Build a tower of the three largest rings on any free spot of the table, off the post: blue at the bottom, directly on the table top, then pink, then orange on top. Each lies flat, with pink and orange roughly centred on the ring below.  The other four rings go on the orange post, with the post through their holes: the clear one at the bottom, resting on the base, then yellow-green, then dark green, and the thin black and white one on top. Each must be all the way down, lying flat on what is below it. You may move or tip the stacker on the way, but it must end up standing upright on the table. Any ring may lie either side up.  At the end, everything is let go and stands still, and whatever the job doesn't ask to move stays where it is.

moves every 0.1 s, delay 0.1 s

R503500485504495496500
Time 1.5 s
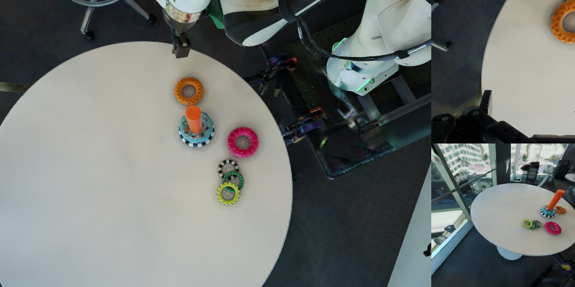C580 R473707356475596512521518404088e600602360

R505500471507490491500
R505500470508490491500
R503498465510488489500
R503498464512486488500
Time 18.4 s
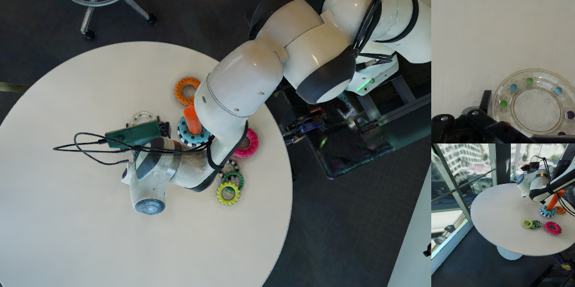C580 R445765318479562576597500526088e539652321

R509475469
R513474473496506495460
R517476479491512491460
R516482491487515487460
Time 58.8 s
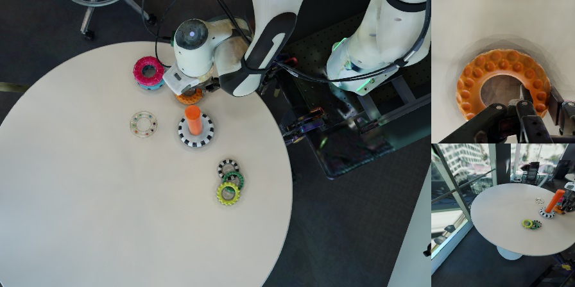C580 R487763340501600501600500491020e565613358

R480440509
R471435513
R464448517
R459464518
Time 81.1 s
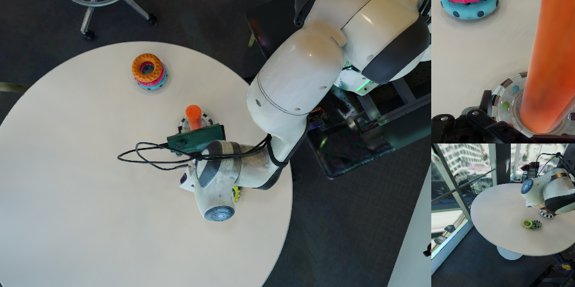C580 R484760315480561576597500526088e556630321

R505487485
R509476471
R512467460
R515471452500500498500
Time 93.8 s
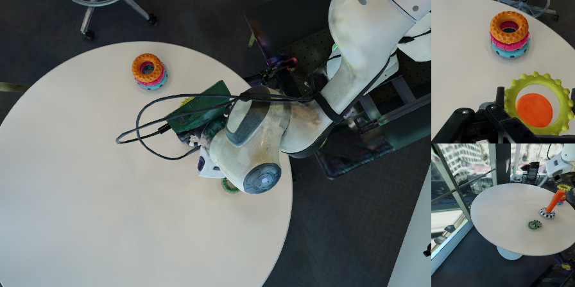C580 R484714313460571558582500557065e587606344

R499499498
R499500498
R499501498
R499501498
R499501499
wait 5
R500504500
R500507501
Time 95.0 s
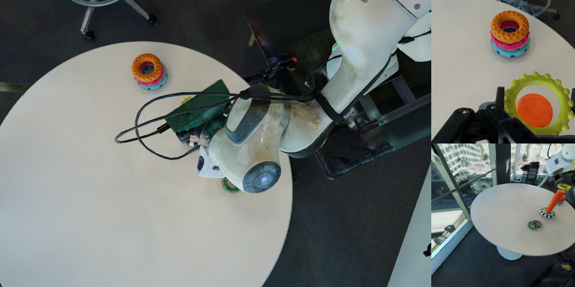C580 R484714313460571558582500557065e587606344

R500509502
R500511502
R500513502
R500515502
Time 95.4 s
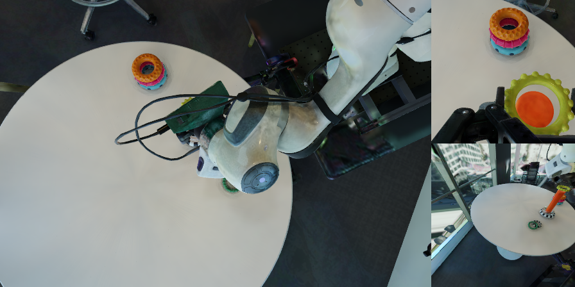C580 R484717313461571558582498557065e585606343

R500516502
R500516502
R500523503500500503490
R499530503500500503490
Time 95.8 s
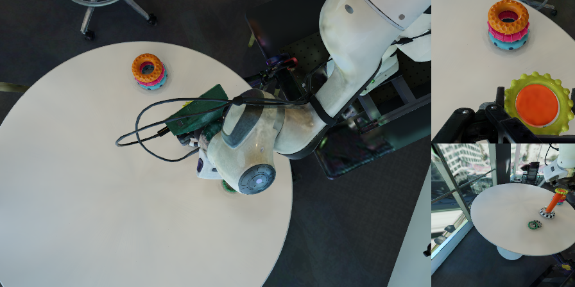C580 R484721312462572558582498556065e583607341

R500540503500500503490
R500547504500500503490
R500540504
R500540504
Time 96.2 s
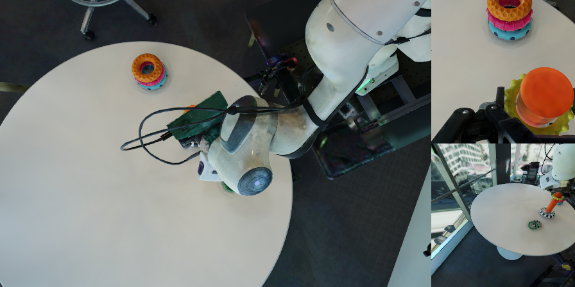C580 R484733312462572558583498556065e578610338

R499537503
R499535503500499503490
R498525503
R497521503
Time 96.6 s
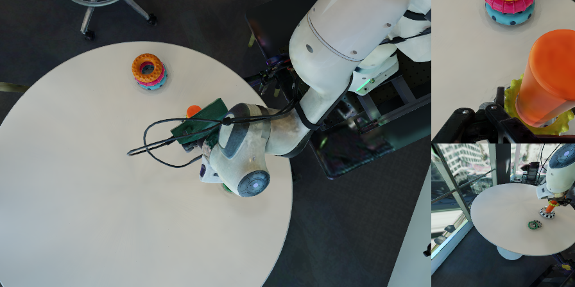C580 R485744313462572558582498557065e572613335

R496517503
R496515503500500503490
R496514503
R496513503
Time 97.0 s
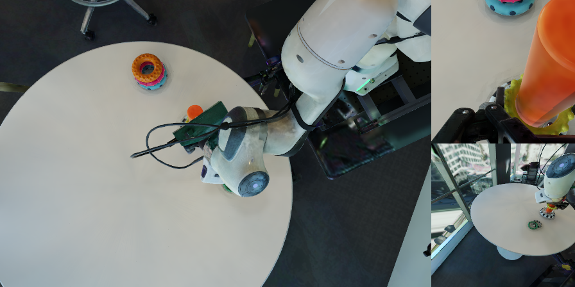C580 R486749313462572558582498557065e569615333

R495512502500500503490
R495511502500500503490
R495510502500499503490
R495509502501499503490
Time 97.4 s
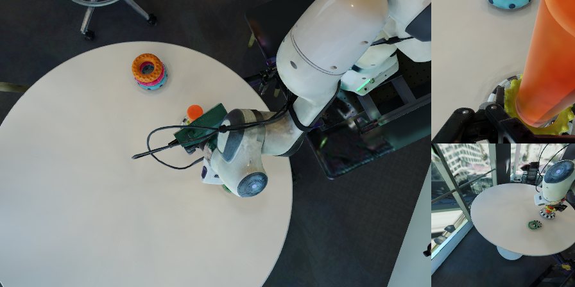C580 R486752313462572558583498556065e567616332

R495506503501499503490
R495503502500500503490
R495501502500500503490
R495499502500500503490
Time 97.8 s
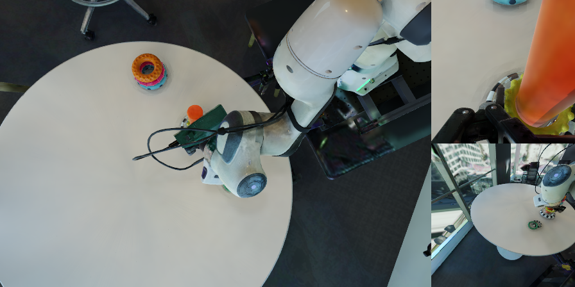C580 R485754313462572558583498556065e566617331

R495499502500499503490
R496500503500499503490
R497500502
hold
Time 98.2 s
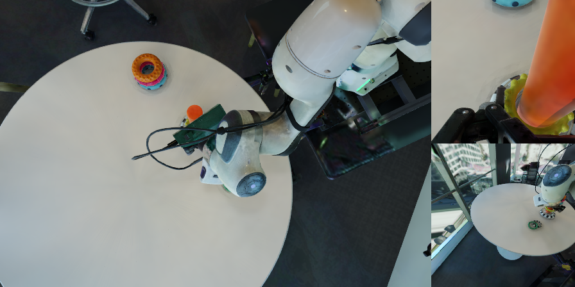C580 R484754313461572558582499557065e566617331

hold
R502499500
R502499501
R502499501
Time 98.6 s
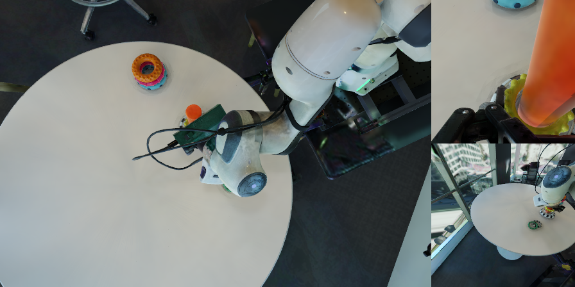C580 R484754313460571558582500557065e566617331

R502499502
R502499501
R501499501
hold
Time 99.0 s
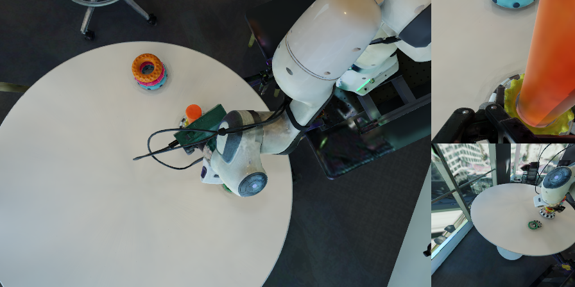C580 R484754313460571558582500557065e566617331

R501498500
R501498500
R501498500500500500518
R500498500500500500518
R500498500500500500518
R501499500500500500511
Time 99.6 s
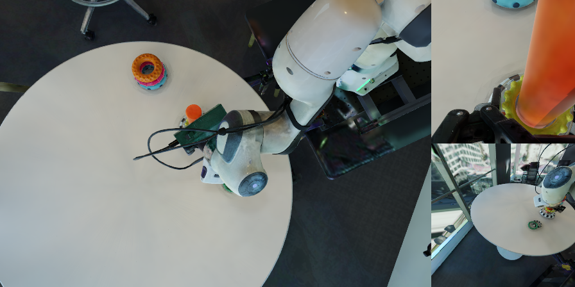C580 R484754313460571558582500557080e566617331

R501499501
hold
hold
hold
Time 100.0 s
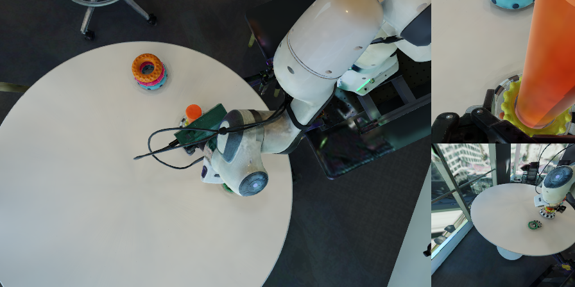C580 R484753313460571558582500557083e567617331

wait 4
R504494494
R507487488
R514475479
R522465472
R528467466502502499500
R530474463504503500500
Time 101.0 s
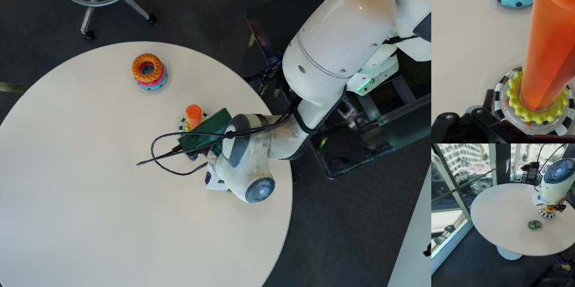C580 R488747306458571556582502557083e571615331

R528484466505503499500
R525498465505505500500
R523508463505506500500
R521516462505507501500
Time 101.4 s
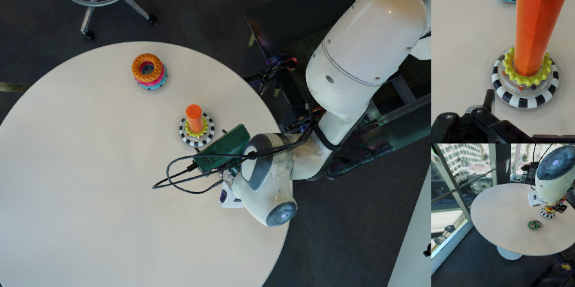C580 R497742296458569559583502556083e574615328

R522521459506508501500
R522524457506509501500
R522524457506509500500
R522524456506509500500
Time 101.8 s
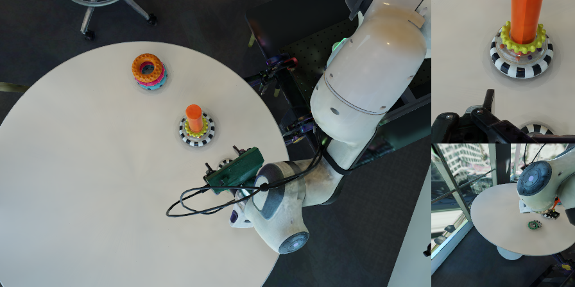C580 R504746285459566563585502553083e573620320

R522524457506508500500
R521523459506508501500
R516519469505507500500
R515517473504507500500
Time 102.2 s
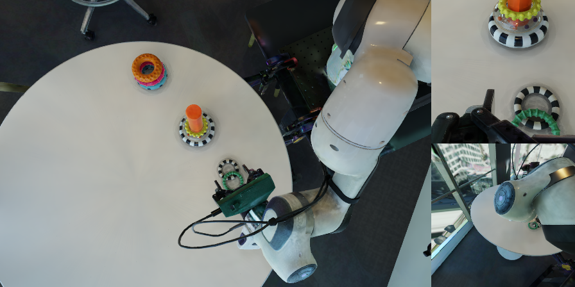C580 R510751274460562567587502549083e571627311

R513515477504507499500
R512513479503507499500
R512513481503506499500
R512512483503506499500
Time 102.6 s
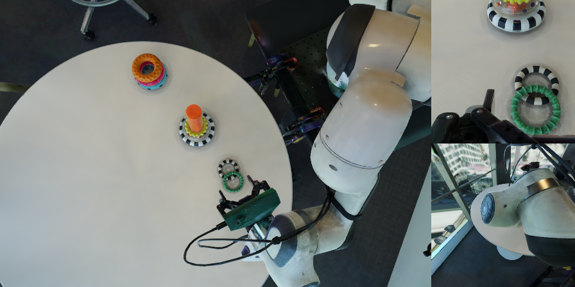C580 R512753268462561569588502547083e570632306

R512511486503505499500
R511510488503505499500
R511510489503505499500
R511510489503505499500
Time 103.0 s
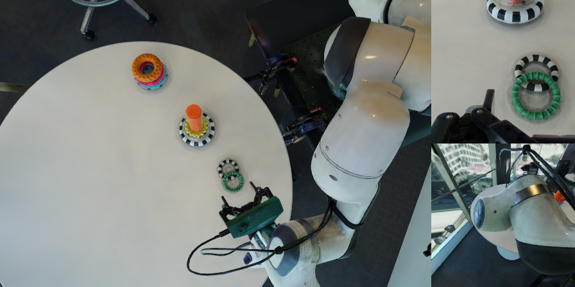C580 R514754265462560570589502546083e570635303

R511510490503505499500
R509509492503505498500
R508508495503505498500
R507507497502504498500
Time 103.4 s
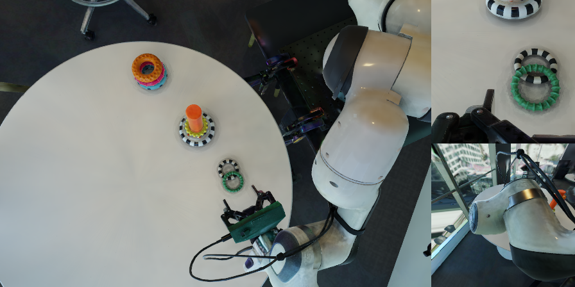C580 R515755263463559571589502545083e570637302

R507506498502504498500
R507506498502504498500
R507506498502504498500
R506506498502503499500
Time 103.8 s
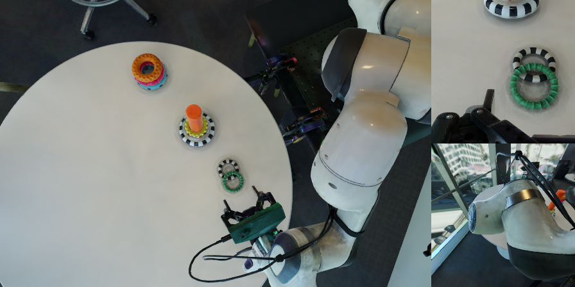C580 R516756263464559572590501543083e570638301

R503505498
R502503499
hold
hold
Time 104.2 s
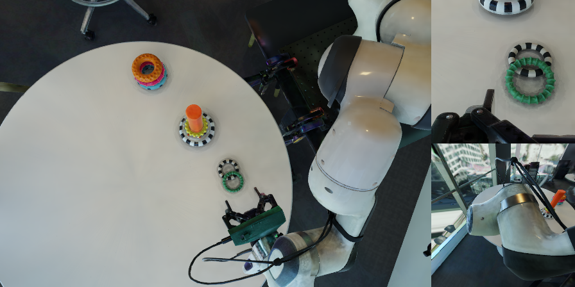C580 R516757263466558574591500542083e569640300

R500498500
R500498501
R500498501
R500498501
R500498501
R500498501
R500498501
R500498501
R496505510
R493511517
R492513519
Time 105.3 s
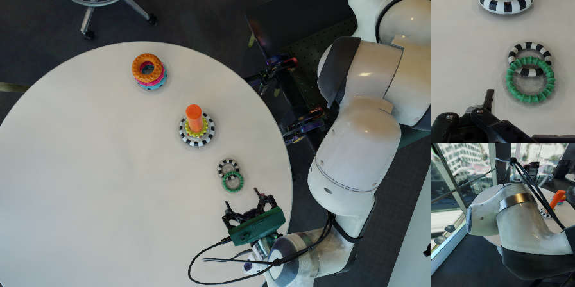C580 R516758264466558574591500541083e569641300

R489516521
R488516518
R488515516497498501500
R490512511497498501500
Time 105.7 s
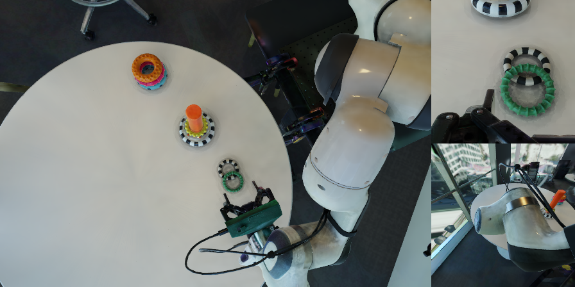C580 R515761269468557575592499540083e568641300

R490510510497497501500
R491509509498497501500
R490509509498497501500
R490509509498497501500
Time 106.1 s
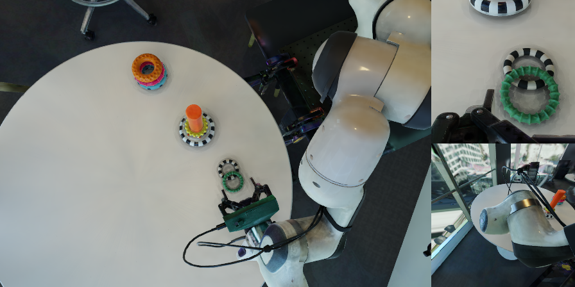C580 R514763271468557575592499540083e567641301

R490509509498497501500
R491508509498497501500
R492507507498497500500
R493505504498497500500
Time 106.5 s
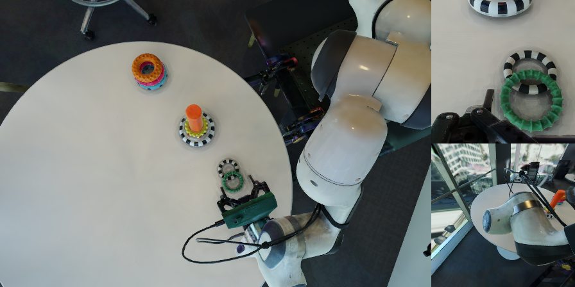C580 R513764273468557575592499540083e566641301

R493504503497497500500
R493504502497497501500
R493503502498497501500
R494502503
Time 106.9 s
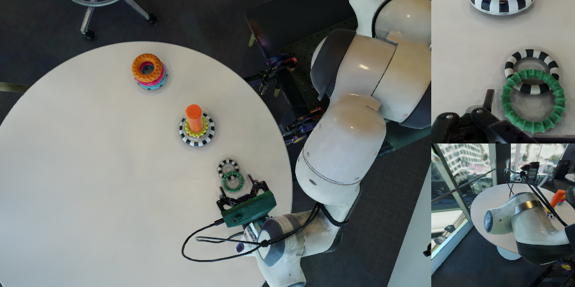C580 R512765273467558574591500541083e566640302

R497501502
hold
hold
hold
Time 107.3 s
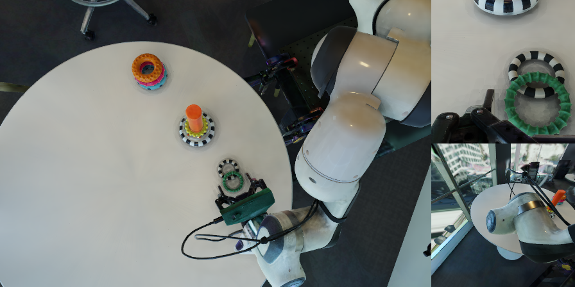C580 R512766274465559573591501542083e566640302

hold
hold
hold
R500500500500500500460
R500500500500500500460
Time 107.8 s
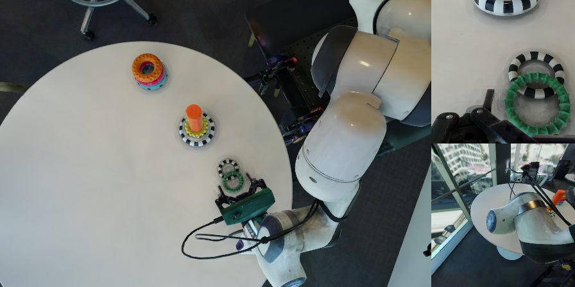C580 R512765274465559573591501542079e566639302

R500500500500500500460
R500500500500500500460
R500501500500500500460
R500501500500500500460
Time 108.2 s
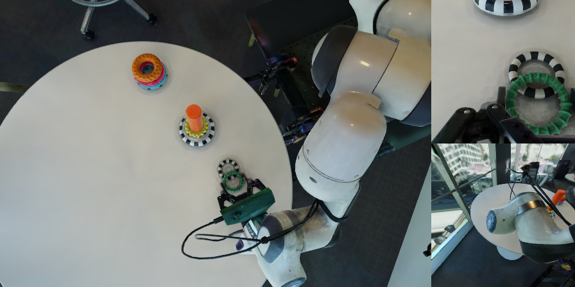C580 R512765274465559573591501542063e566639302

R500501500500500500460
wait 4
R500493500
R500484500
R497469504
R495456508499500499490
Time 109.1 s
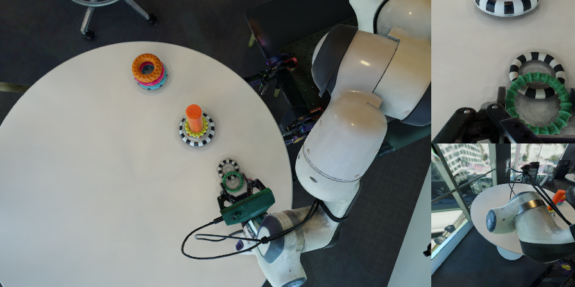C580 R511764273465559573591502542063e567637304

R489445520499500498490
R485438532498501496490
R482435540498501495490
R482436544497501495490
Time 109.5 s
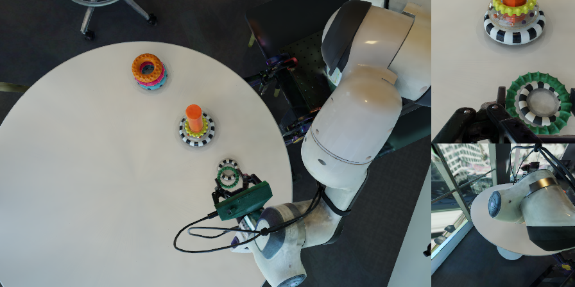C580 R505749278465560571591503542063e569628311

R484439544496500494490
R485442542496500494490
R486443541495499494490
R485444539495499494490
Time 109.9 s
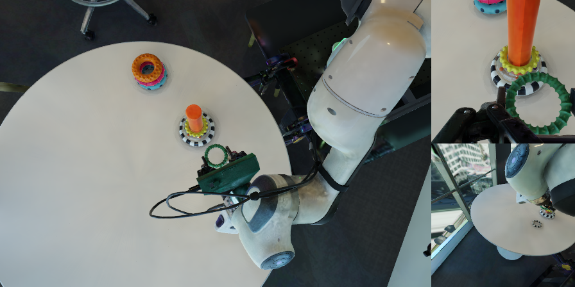C580 R497731291466563570591503541063e574617324

R483449542495499494490
R480455545494499494490
R483471539495499495490
R487484532496499495490
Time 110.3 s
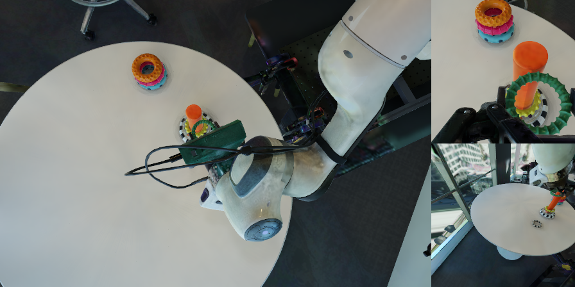C580 R490717303468567567591502541063e579610334

R493494522497499495490
R496499514498499496490
R496500510498499496490
R496499508498499497490
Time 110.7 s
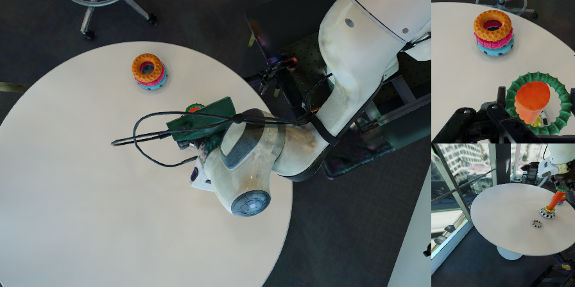C580 R487716310469569566591502541063e581608339

R495497508498499497490
R495496508499499497490
R495496508499499497490
R495496506499499497490
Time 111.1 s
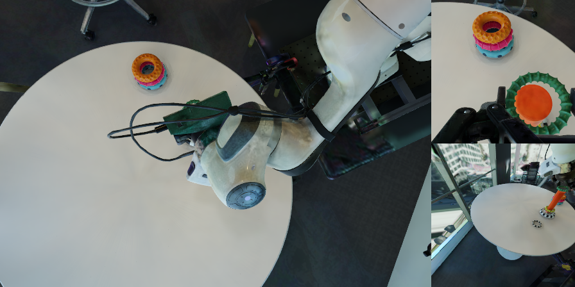C580 R486716312470569565591501541063e581608339

R496496504499498498490
R498496502
R499496501
R499496500
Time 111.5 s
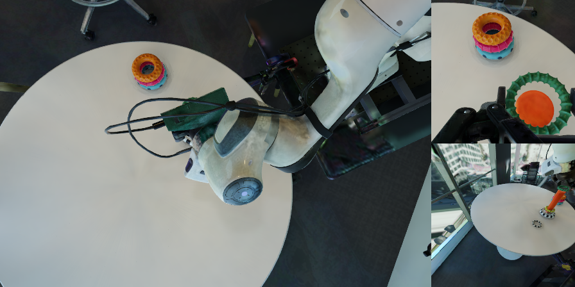C580 R485716313470570565591501541063e582608340

R498496500
R498496500
R498496500
R499497500
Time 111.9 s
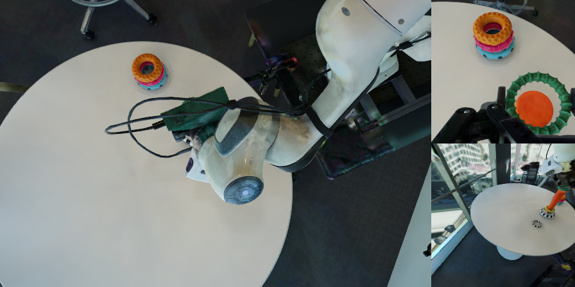C580 R485715313470570564591501542063e582608340

hold
hold
hold
hold
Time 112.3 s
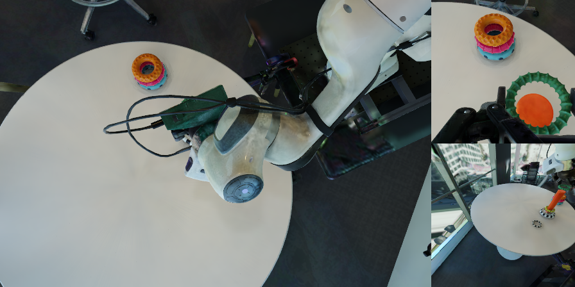C580 R485715313470570564590500543063e582607341

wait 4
R500504500
R500507500
R501511501
R501515501
R500517501
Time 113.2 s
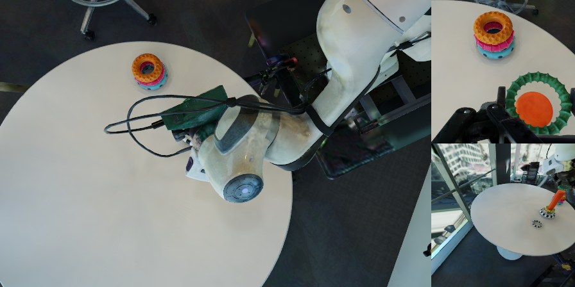C580 R485716313470571564590500543063e582608340

R499519501
R498521501
R498524501
R498534501
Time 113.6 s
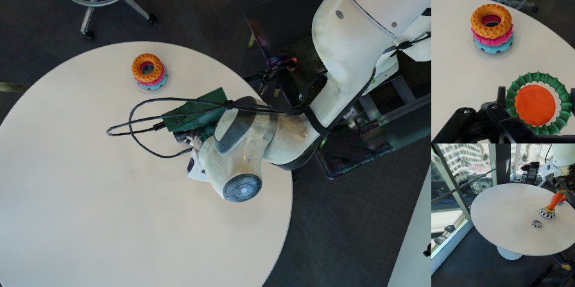C580 R486721313471572563590499543063e580609339

R497544501
R496538502
R495541502
R495539502
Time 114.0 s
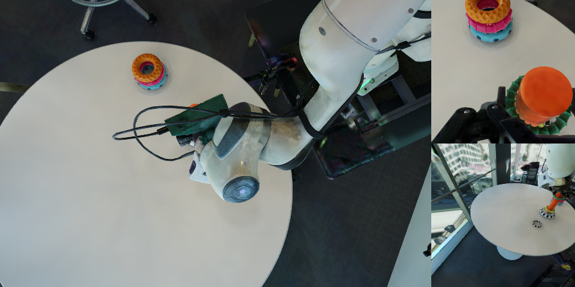C580 R486732313472572563590498543063e575611336

R495538502501501503490
R495528502
R494525502
R494521501501500503490
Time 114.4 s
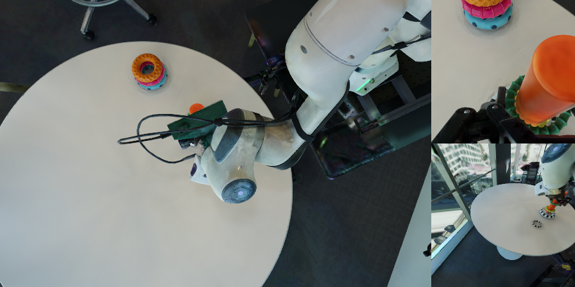C580 R487741314472572563591498542063e571614333

R493519501501500503490
R493518501501500503490
R493516501501500503490
R493515501501500503490
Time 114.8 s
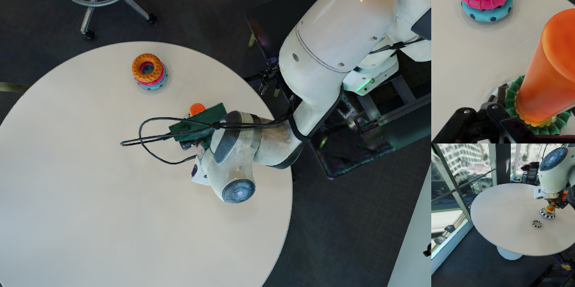C580 R487746314472572563591498542063e569615332

R493514501502500503490
R493513501502501503490
R492513500501501503490
R492510499501500503490
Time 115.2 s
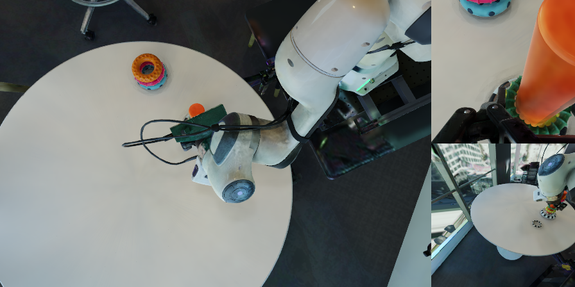C580 R487749314473572563591498542063e567617331

R491507499501500503490
R491504500501500504490
R491503500501500504490
R491502500502500504490
